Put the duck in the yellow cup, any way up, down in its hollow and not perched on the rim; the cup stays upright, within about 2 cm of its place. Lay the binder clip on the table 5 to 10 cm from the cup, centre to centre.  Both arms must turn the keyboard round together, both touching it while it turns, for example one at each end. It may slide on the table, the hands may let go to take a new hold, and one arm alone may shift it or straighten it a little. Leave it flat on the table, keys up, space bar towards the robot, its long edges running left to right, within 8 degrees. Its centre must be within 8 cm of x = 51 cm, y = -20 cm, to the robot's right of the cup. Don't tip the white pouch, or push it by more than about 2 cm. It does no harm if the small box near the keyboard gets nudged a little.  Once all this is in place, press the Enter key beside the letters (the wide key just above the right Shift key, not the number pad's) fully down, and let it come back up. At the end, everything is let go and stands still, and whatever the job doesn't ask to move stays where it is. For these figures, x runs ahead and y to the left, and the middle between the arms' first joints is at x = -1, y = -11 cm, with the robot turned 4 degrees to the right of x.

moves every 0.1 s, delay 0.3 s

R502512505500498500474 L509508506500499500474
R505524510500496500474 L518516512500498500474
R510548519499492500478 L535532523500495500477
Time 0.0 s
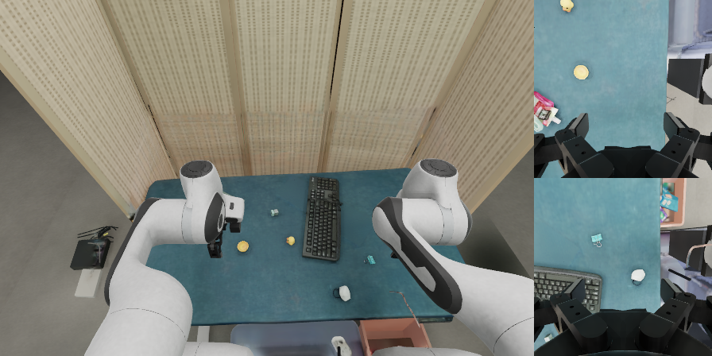C549 R582696346501600502496502400085e577612227 L454696348500600500499500400085e452612230

R514570525498489500487 L550547532499493500486
R518586530497486500500 L560559538498492500495
R520594532496485499500 L565566542497491500500
R520596534496484499500 L566568544497490499500
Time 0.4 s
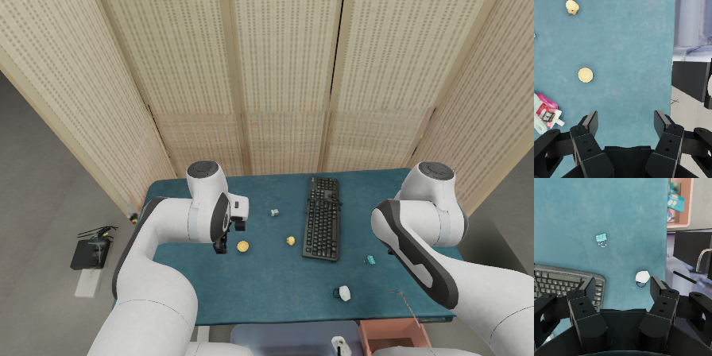C549 R583701350500600504500504400061e577611231 L459699352500600502501502400061e452611234

R519597535496484499500 L567566547497490499500
R517595533496484499500 L567564549497490499500
R516593532496484499500 L568564550497490499500
R511583527496486500500 L567565551498490499500
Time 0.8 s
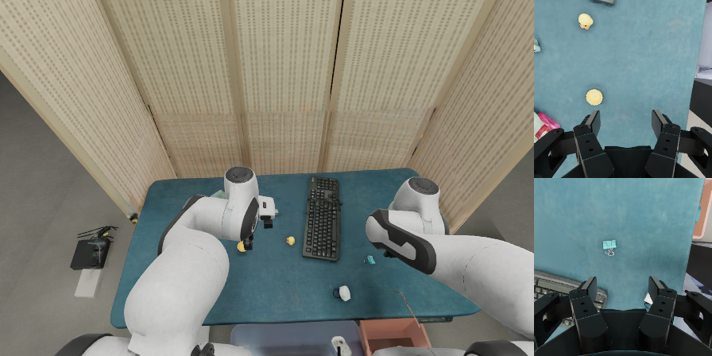C549 R587722358500600504511504401059e579605250 L474713361499600503507503400059e455606251

R508575521497488500500 L566566551498490499500
R504558515498491500500 L562569548498491499500
R502544510498494500500 L558572546498491500500
R500527508499497500500 L544571536499492500500
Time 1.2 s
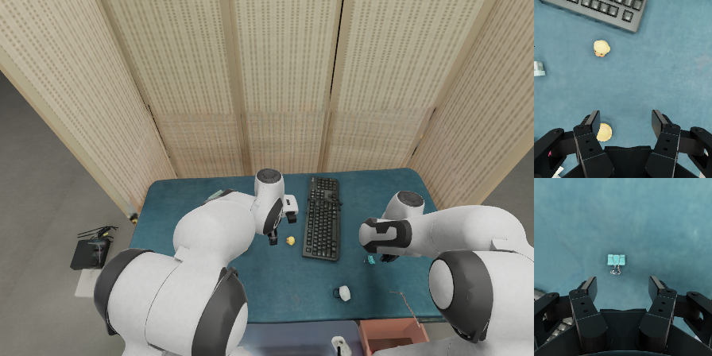C549 R592747365500600502525502403059e580606279 L492730374500600502516502401059e459605278

R498515507 L531569527499492500500
R498508506 L516556518499494500500
R497505504 L507543513500496500500
R497505503 L502526510
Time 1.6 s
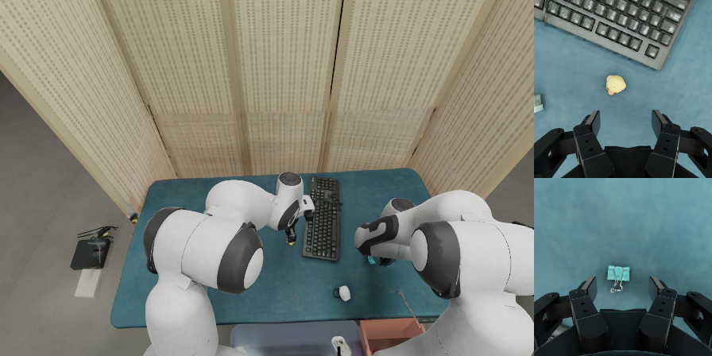C549 R593761367501600500531499405059e580611295 L510750386500600500524500403059e465615304

R497505502 L502513508
R498505502 L502506506
R499504501 L502503505
R500503501 L502504504
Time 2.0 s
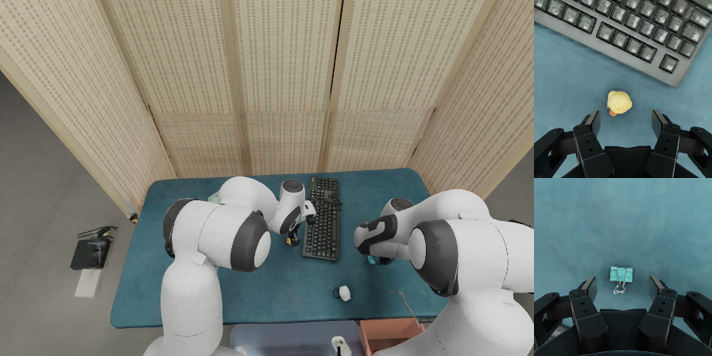C549 R593762368501600500532500405059e580611296 L512762388501600499528498404059e467622314

L501504503
L501505502
L501504502
L500503501
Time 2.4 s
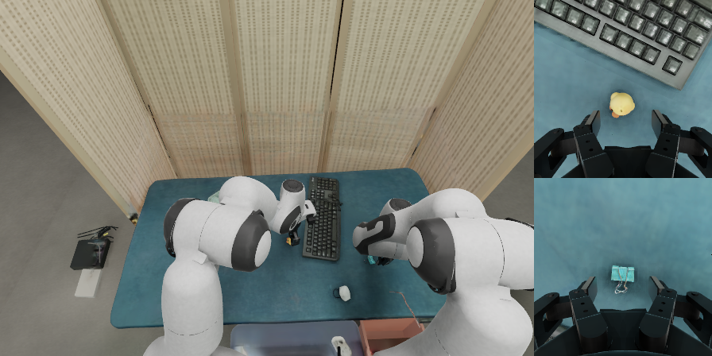C549 R592763369500600500532500405059e580612297 L512762389501600499528499404059e467622315

L500502501
hold
hold
hold
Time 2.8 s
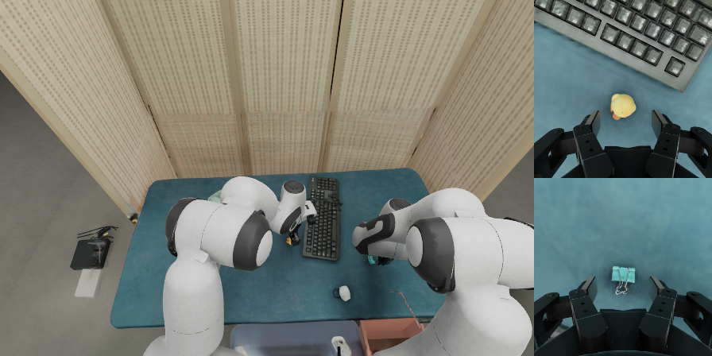C549 R593763369501600500532500405059e580612298 L512763390500600500528500404059e468623315

hold
R500509499500507500500 L502504502
R500519499500515500500 L503509504
R500524499500514500500 L503514504
R499526498499510500500 L503518503
R499521499499506500500 L502516501
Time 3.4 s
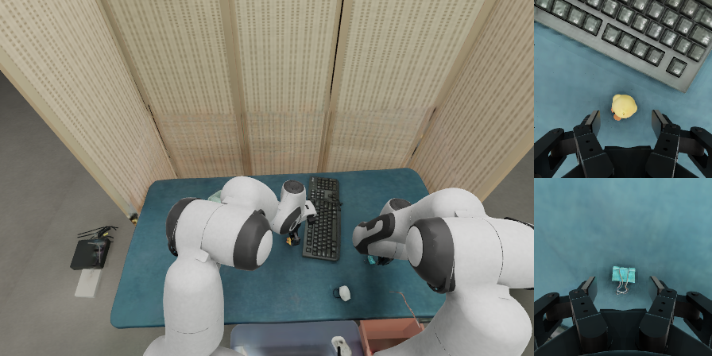C549 R593763369500600500530500405059e580613299 L512764390500600500528500404059e468623316

R498514502500504500500 L501512501
R497508504500503500460 L501506501500500500460
R497504504500503500460 L500502502500500500460
R498503503500503500460 L500500502500500500460
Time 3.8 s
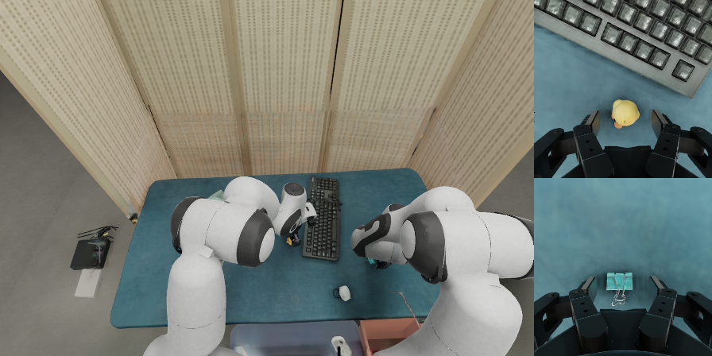C549 R593769368500600500522500403059e580615303 L513768391500600500528500404059e469626318

R498502502500503500460 L500499501500500500460
R498502501500503500464 L500500500500500500462
R498503501500502500471 L500500500500500500470
R499503500500501500471 L500500500500500500476
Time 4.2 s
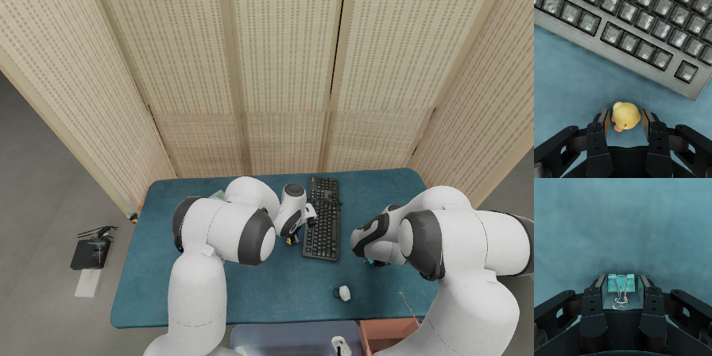C549 R593770368500600500522500402033e580616304 L513769391500600500528500404034e469626319

R500503500500501500471 L500500500500500500476
R500503499 L500500500500500500476
R501503499
R501503499
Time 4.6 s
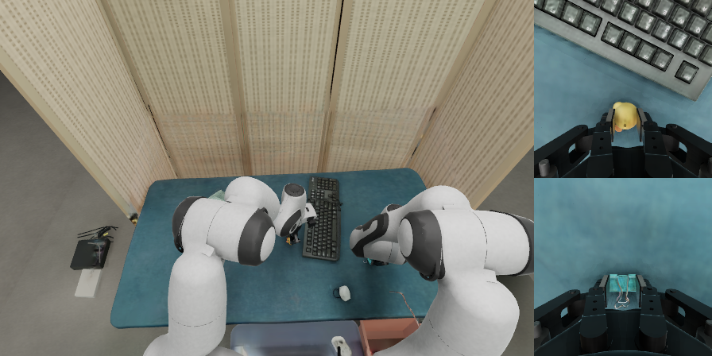C549 R592770369500600500520500402029e580616304 L513769391500600500528500404024e469626319

R501503499
R501503499
R501503499
R501503499
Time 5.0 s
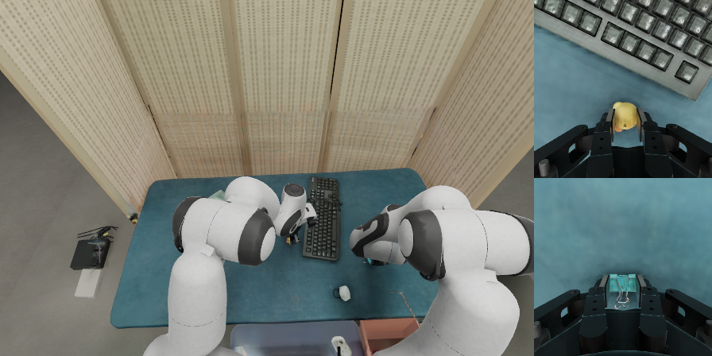C549 R592770369500600500519500402029e580616304 L513769391500600500528500404024e469626319

R501503499
R501503499
R501503499
R501503499
R501503499 L500487500
R501503499 L500473500
R501503499 L480458497
R501503499 L460445492
R501503499 L432452485
R501503499 L410464478
R501503499 L399479472
R501503499 L397488468497501500490
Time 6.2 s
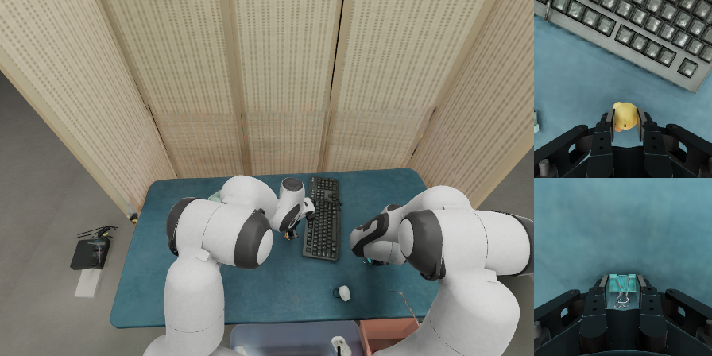C549 R592770369500600500519500402029e580616304 L509761394500600502529502404024e467623315

R501503499 L410498470
R501503499 L424504474
R501503499 L447510478
R501503499 L465514482
